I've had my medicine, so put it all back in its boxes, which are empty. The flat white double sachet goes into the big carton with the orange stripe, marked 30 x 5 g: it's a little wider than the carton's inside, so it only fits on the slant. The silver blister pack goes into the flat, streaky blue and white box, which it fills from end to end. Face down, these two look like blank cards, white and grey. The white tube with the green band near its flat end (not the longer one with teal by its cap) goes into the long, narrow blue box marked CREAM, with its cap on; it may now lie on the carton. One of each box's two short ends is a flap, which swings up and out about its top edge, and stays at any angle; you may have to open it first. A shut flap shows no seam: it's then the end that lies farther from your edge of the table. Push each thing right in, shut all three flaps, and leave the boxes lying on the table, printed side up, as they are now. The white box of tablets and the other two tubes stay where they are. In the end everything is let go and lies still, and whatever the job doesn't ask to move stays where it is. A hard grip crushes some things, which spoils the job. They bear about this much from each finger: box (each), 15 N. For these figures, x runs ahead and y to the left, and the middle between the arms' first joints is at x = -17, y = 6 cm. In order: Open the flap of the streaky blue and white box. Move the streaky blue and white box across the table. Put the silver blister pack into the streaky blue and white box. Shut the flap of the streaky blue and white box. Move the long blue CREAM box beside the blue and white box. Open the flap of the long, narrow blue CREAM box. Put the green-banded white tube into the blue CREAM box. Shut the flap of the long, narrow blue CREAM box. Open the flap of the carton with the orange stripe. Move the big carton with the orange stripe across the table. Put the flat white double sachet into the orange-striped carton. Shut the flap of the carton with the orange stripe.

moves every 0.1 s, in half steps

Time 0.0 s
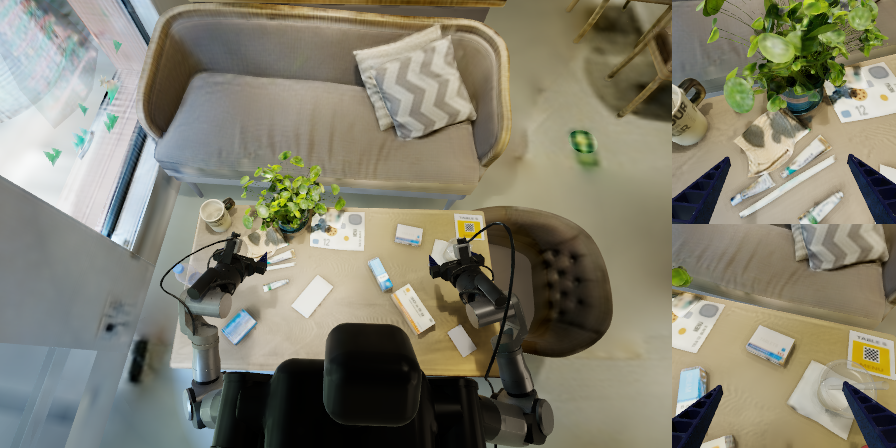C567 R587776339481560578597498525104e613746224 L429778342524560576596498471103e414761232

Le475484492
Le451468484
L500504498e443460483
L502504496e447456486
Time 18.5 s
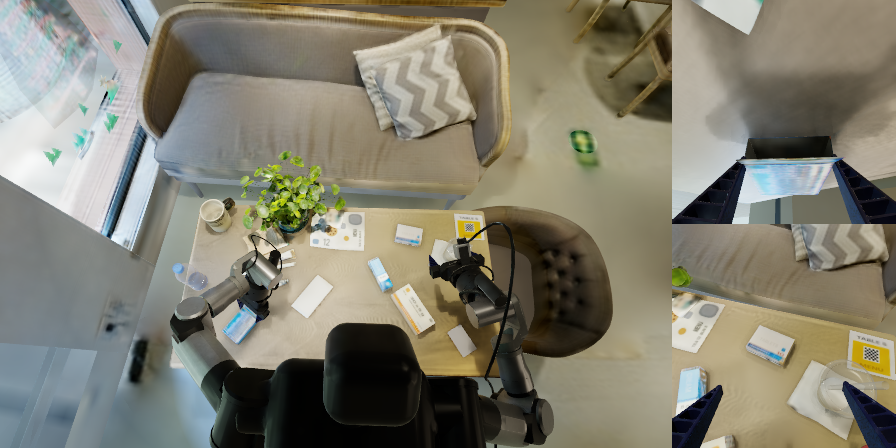C567 R587776339481560578597498525104e613746224 L419831295473590467578500438075e408735276

L502500500500500500494
L502500500500500500495
L500500500500500500495
L500500502506500495507
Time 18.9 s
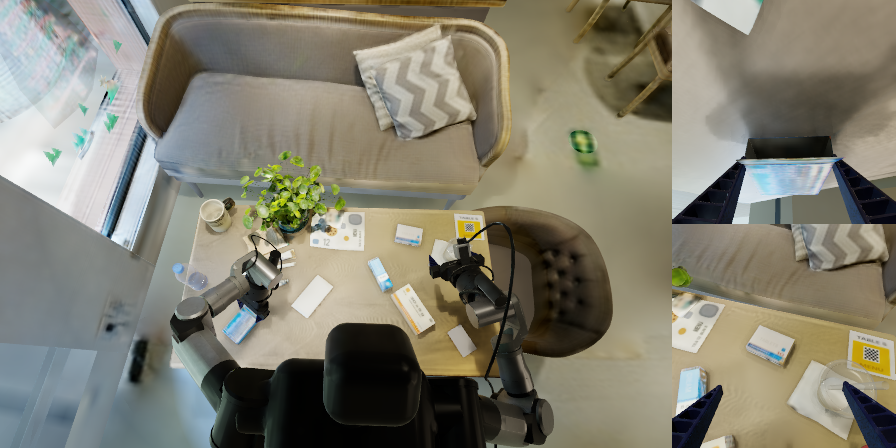C567 R587776339481560578597498525104e613746224 L420831295474591467578500438075e407734275

L502498502513500491500
L500496500519500484500
L502498500526500478500
L498498498528500478500
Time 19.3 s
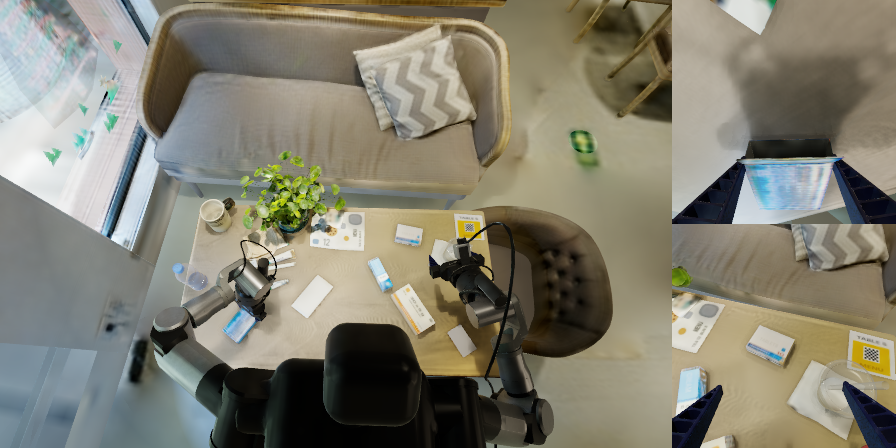C567 R587776339481560578597498525104e613746224 L420831296486597483579500438075e398729267

L502498496528502478500
L502498496526500478500
L502498496526500478500
L500498496528500478500
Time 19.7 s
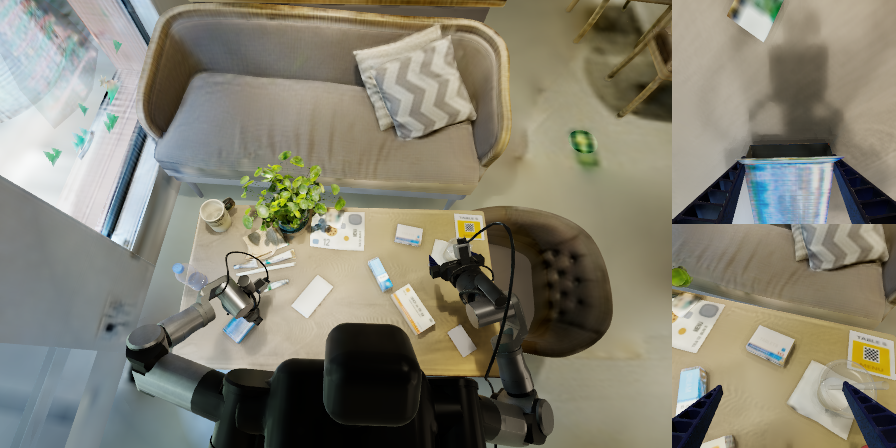C567 R587776339481560578597498525104e613746224 L420831297500600501579500438075e389722257

L498498494528500478500
L498498494526500478500
L498498494526500478500
L498498496526500478500
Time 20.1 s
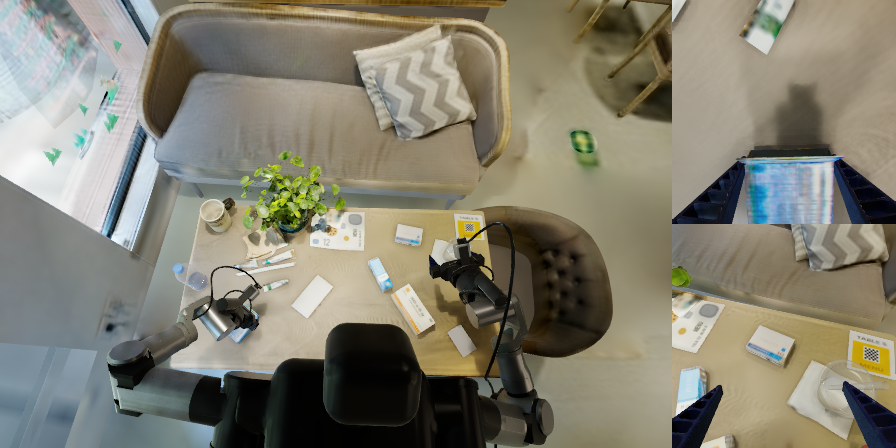C567 R587776339481560578597498525104e613746224 L421830297517596522578500438075e383714247

L496500494526500480500
L494500496521500486500
L495502494515498489500
L496500498506498495514
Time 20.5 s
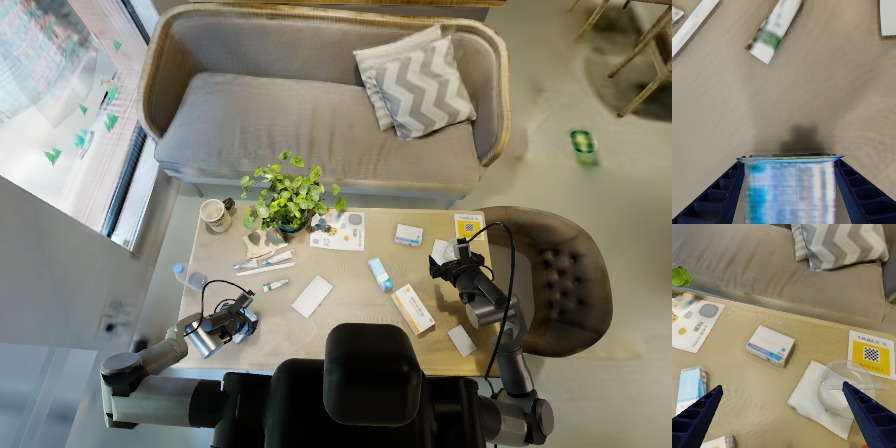C567 R587776339481560578597498525104e613746224 L421830297529588537579500438077e382712240

L496502496500500498512
L498500500500502500507
L496502498
L496502498
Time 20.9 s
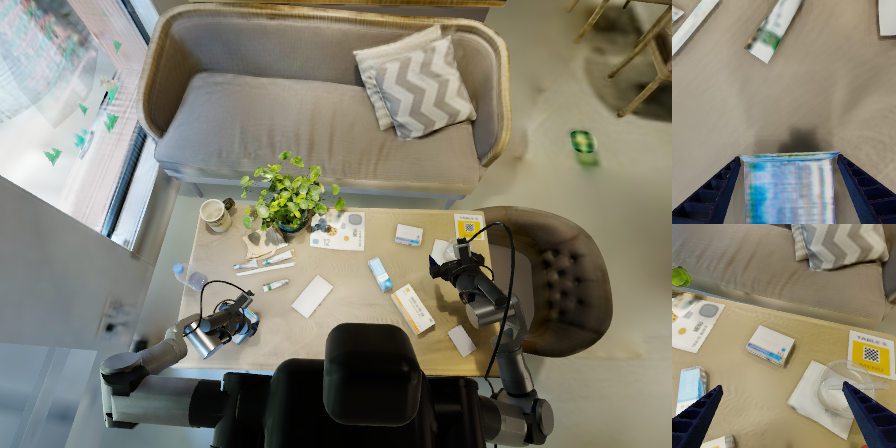C567 R587776339481560578597498525104e613746224 L421830297530588537578500438086e382712240

L496500498
hold
hold
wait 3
L500480500
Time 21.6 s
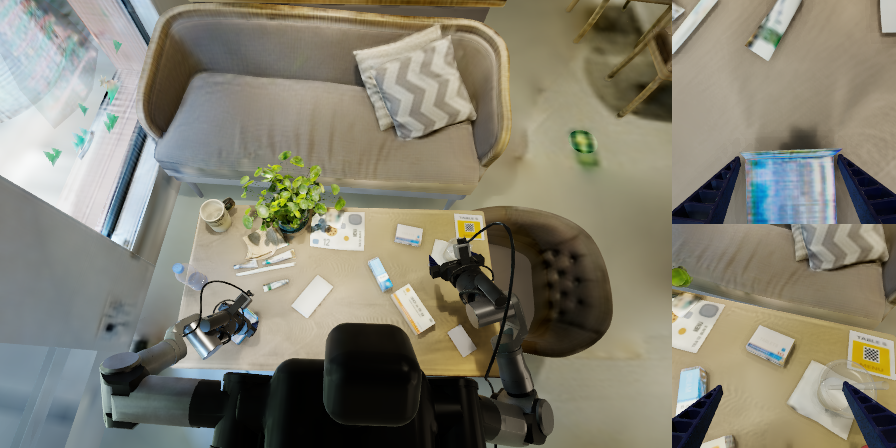C567 R587776339481560578597498525104e613746224 L420830297529588537578500438086e382712240

L500462500498500502500
L494460496489498509517
L491468487479500516517
L487484483481500514510
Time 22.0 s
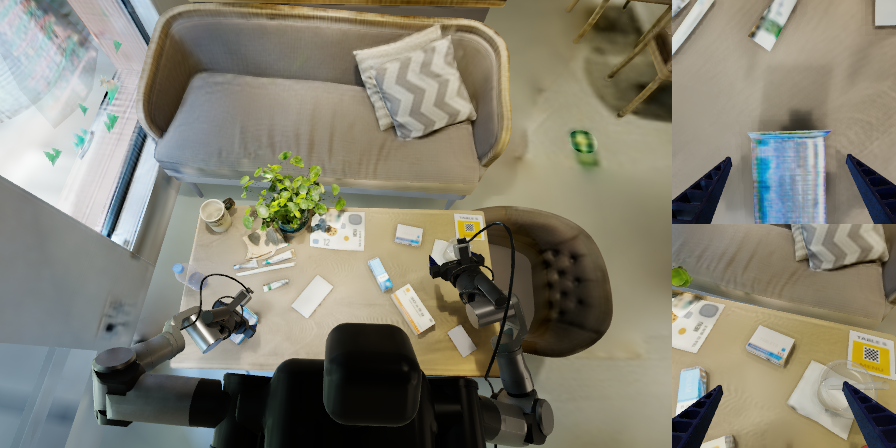C567 R587776339481560578597498525104e613746224 L418823294522594527579500438102e381704242

L484498479489500511500
L480508472491500507500
L484506477492500505500
L485504485494500505500
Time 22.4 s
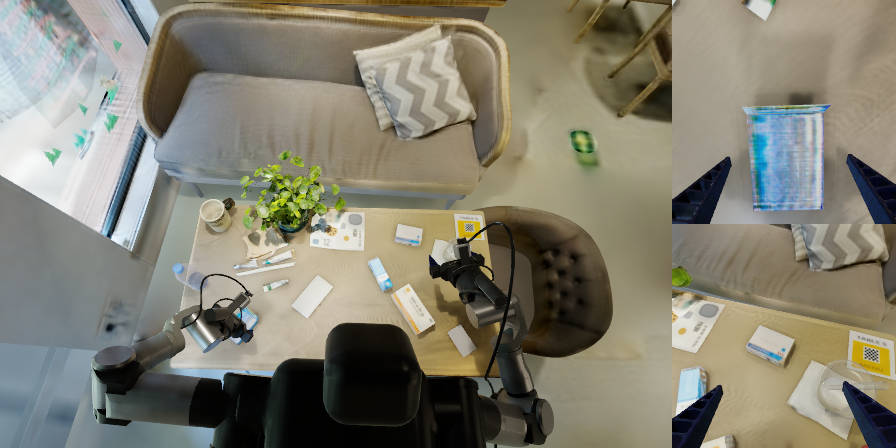C567 R587776339481560578597498525104e613746224 L415824289517596521579500438102e381703243

L491504493
L493508493
L493510491
L495508492
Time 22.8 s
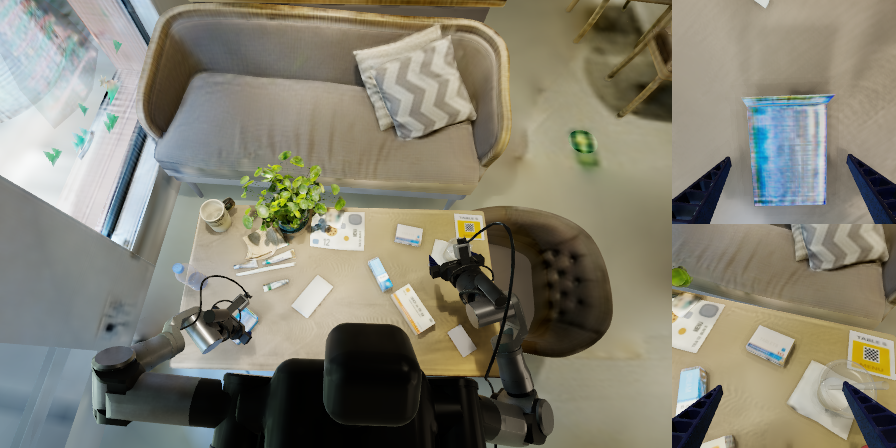C567 R587776339481560578597498525104e613746224 L414825288516596521579500438102e381703243

L495508492
L495508494
L494506496
L496504498
